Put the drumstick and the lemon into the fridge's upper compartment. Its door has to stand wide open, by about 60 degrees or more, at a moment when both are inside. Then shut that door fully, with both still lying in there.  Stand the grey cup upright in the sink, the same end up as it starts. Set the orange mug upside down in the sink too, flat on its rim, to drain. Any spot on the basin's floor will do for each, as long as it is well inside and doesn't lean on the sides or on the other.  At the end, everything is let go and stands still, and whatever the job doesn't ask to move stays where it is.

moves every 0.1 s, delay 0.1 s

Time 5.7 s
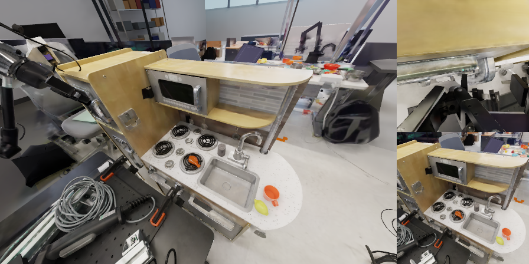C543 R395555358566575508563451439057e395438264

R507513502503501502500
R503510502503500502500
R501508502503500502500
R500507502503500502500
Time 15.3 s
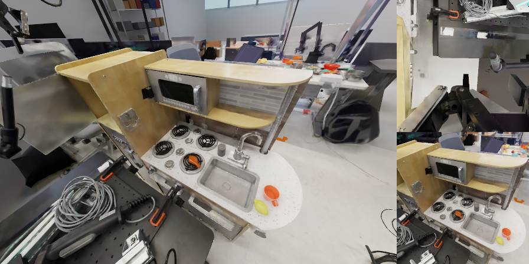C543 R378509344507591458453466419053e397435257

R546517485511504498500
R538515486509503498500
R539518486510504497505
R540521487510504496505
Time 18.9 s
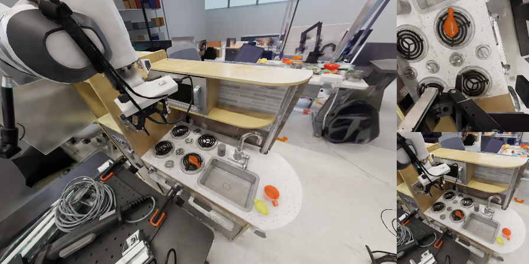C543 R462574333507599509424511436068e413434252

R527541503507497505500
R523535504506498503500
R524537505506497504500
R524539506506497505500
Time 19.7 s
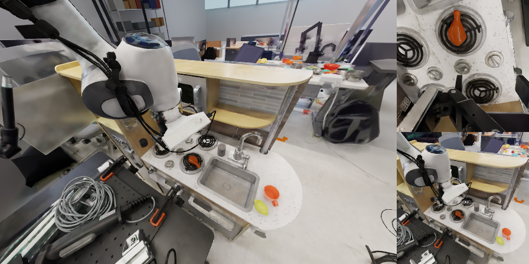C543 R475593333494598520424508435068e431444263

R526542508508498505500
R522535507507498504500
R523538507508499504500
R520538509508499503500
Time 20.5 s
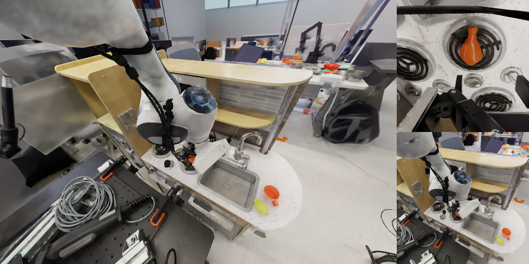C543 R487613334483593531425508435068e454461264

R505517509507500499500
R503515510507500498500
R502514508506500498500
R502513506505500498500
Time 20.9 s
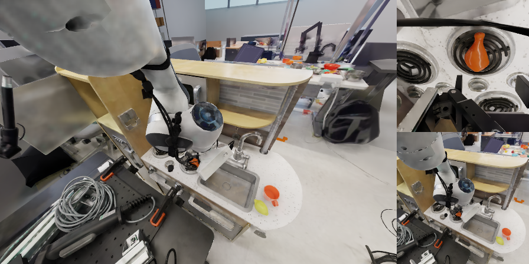C543 R488618335482591536425511435068e460467261

R502512506505500498500
R502511506505500498500
R502510506505500498500
R502508505504500498500
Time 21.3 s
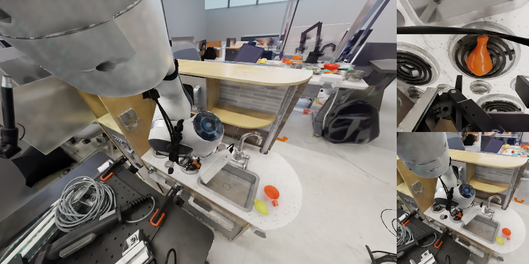C543 R488622336482590540425513436068e464471259

R502505504503500498500
R501502503502500497500
R501500503502500497500
R500499503502500497500
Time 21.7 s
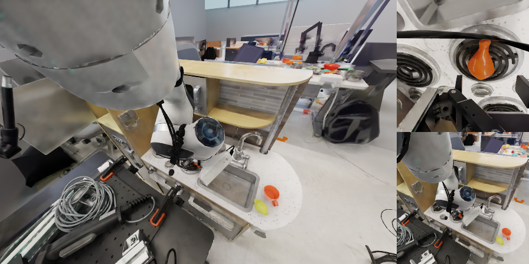C543 R489624337482589541424515436068e466474258

R500499502
hold
R498500498
R497500498
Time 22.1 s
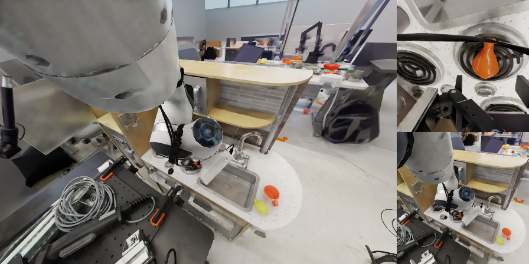C543 R490624338484589543425517437068e467475257

R497499498
R497499498
R498499499
R499499499
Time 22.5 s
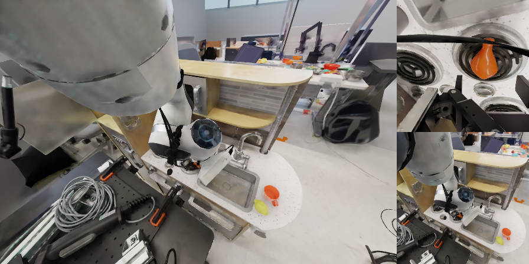C543 R489624338485589543425518437068e468475257

hold
R501498499
R501498499
R497507504497500502500
R494516509494499504500
R491528514490499506500
R492537520488500507500
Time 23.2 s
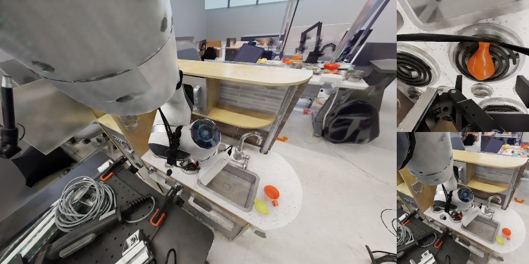C543 R487626337483590541425515436068e467476259

R495536522489500506500
R497534520490500505500
R501529514492500505500
R504524509494500504500
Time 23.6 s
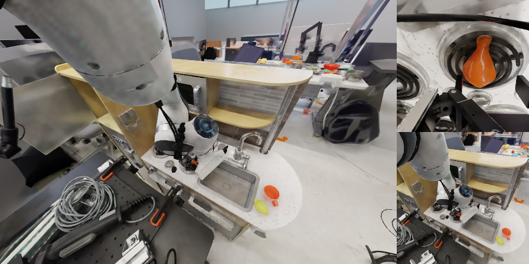C543 R484633342478592532425505434068e463479271

R506517506496501503500
R506512504497501502500
R504509503497500502500
R503507503497500502500
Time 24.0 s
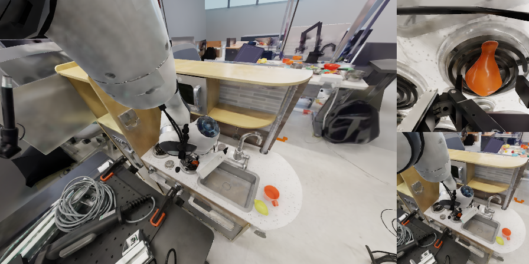C543 R484637343477592530424502435068e462482274

R502506503497500502500
R502506503
R502506503498500501460
R501505502499500500460
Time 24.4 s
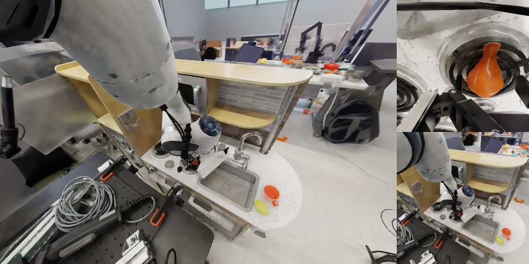C543 R485637344476593529424500435066e462483275

R501503501499500500460
R501502500500500500460
R500502499500500500460
R500502498500500500460
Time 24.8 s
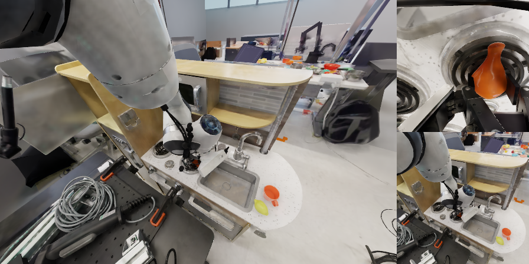C543 R485638345475593528424500435042e462484276

R500502498500500500460
R500502498500500500460
R500502498
R500502498
R500502498
R500502498
R500500496
R499497494
R499493491
R499489487500500499490
R498483482
R498477477500501498490
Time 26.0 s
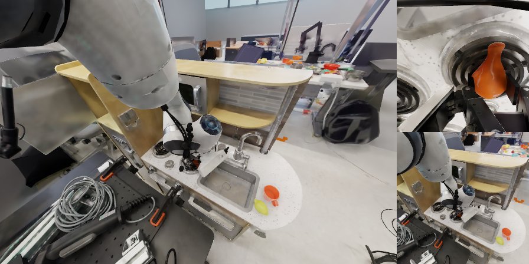C543 R485638344475593528424500435042e462484275

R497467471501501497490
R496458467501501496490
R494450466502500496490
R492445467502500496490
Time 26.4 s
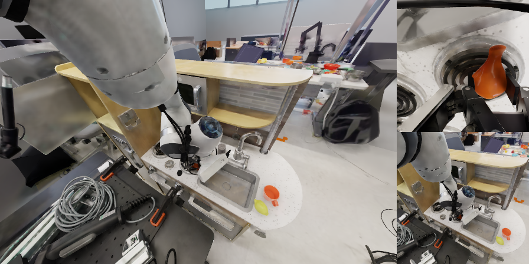C543 R486635337477593528423500436038e462479272

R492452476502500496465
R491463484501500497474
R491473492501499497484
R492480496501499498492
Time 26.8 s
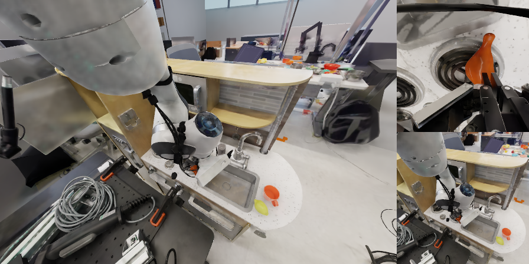C543 R486627331479594528423501437004e461471267

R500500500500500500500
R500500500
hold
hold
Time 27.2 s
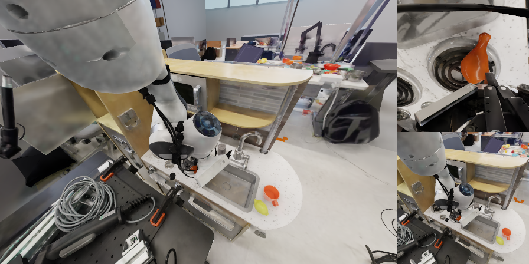C543 R485627330479594527423501436000e460470267

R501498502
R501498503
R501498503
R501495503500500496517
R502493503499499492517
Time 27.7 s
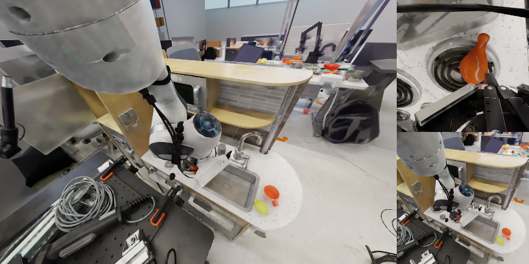C543 R485627330479594528423501437001e460470267

R501489503498499487540
R499486501497499483534
R496483499496500482540
R495481497496500482540
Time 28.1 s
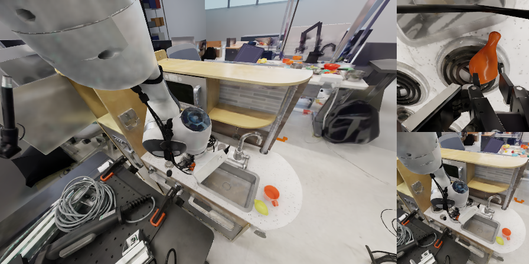C543 R486626333490596527424510436035e458470270

R496483495497501488530
R497486493498501493520
R499489492498502497511
R501491491
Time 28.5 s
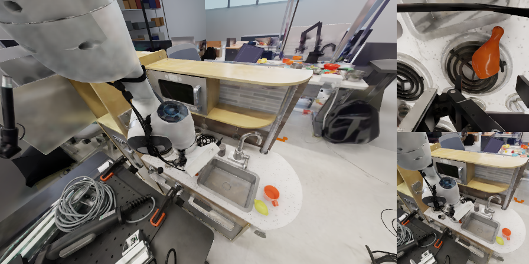C543 R485624334502597524427518434070e453468274

R500492492
R498492494
R497492496
R497494498
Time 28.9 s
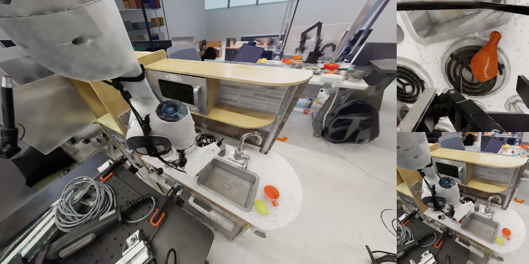C543 R486623332503597523426518436070e452467274

R498496499
hold
hold
R501502500
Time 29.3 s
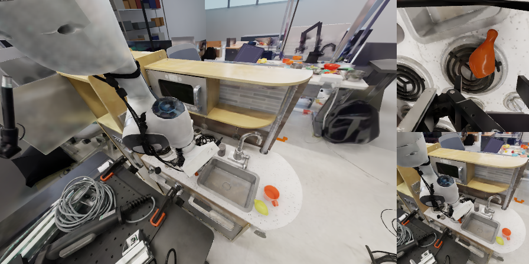C543 R485621332503597523425518436070e451465274

R501503500
R501502501
R501502501
R501502501
R501502501
R501502501
R501502501
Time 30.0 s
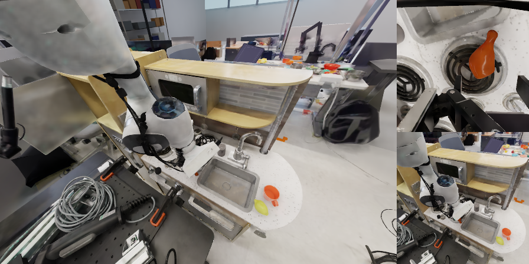C543 R485621331503597523425518436070e451465274

R501514504500501502500
R501526506499502502500
R502525507499502502500
R503530509496502503500
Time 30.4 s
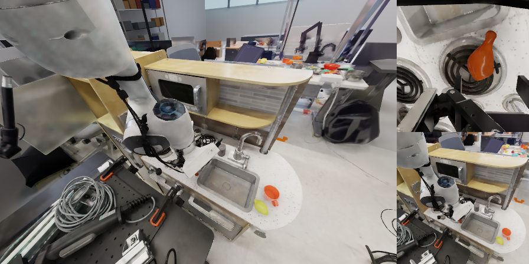C543 R485623331502597522425517436070e451466275

R503529511494501504500
R503527513493501505500
R502524514494500505500
R502518512496500503500
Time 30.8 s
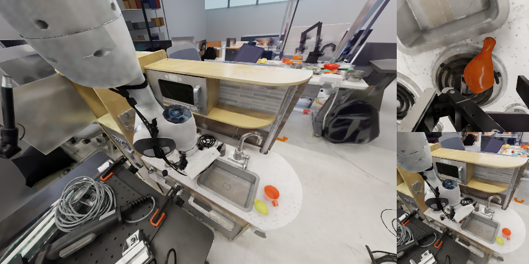C543 R485631332499599517423510437070e450471281

R503516509497500503500
R503515507497500503500
R503514507496500504500
R502514508496500504500
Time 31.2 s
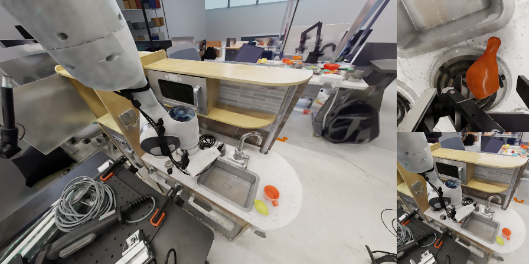C543 R485634333497599513423506436070e448475285

R501511508497500503500
R500511508498500502500
R500512507498500503500
R500510506498500503500
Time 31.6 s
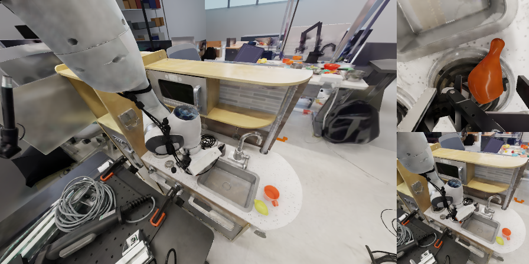C543 R485637334495599510423503436070e446477288

R501508506
R501506506
R500504506
R500504505
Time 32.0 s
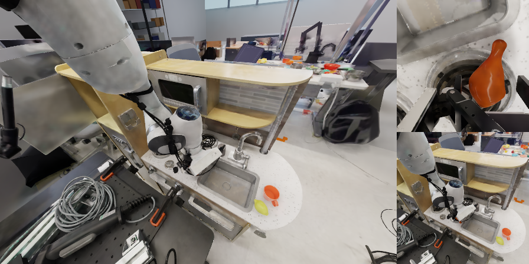C543 R486638334494599508423501436070e446478289

R500503505
R500503504500500501460
R500502503500500500460
R500502502500500500460
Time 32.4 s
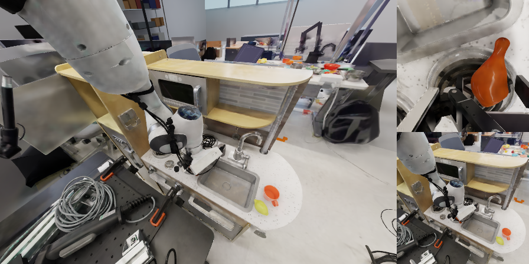C543 R486639335493599508423500436061e446479289

R499501501500500500460
R499501499500500500460
R498500498500500500460
R498500498500500500460
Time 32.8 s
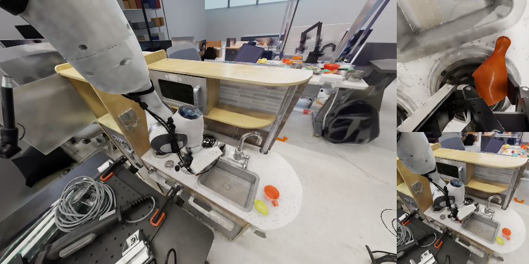C543 R486639336493599508423500436041e446479290

R498500498500500500460
R498500498
R498500498
R498500498
R498500498
R498500498
R498500498
R498500498
R498500498
R498500498
R498500498
R498500498
R498500498
R498500498
R498500498
R498500498
R498500498
R498500498
R498500498
R498500498
R498489497
R498478495501500499490
R498466492505500497490
R497454489509500495490
R496447486513500493490
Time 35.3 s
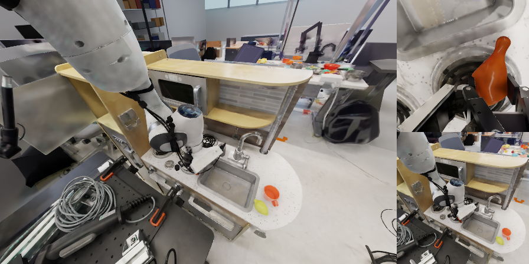C543 R487636336495599510423502436041e446477288

R494445482515500492490
R495456482511499493490
R496468482507498495490
R497479486503498496490
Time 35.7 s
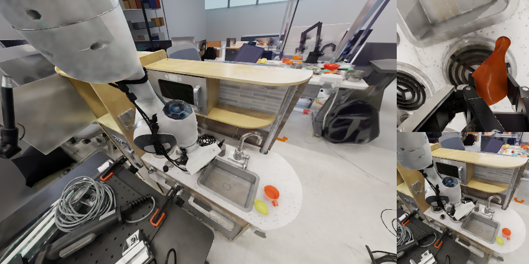C543 R486626335500598522422514439041e451470278

R496485491501498497490
R496487493501498497490
R496488494501498497490
R497489494
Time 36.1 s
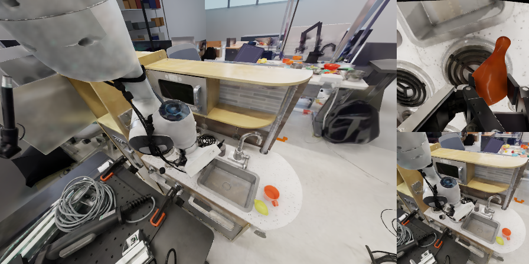C543 R486624333502597523423516438041e452467275

R499491495
R501494496
R502498498
hold
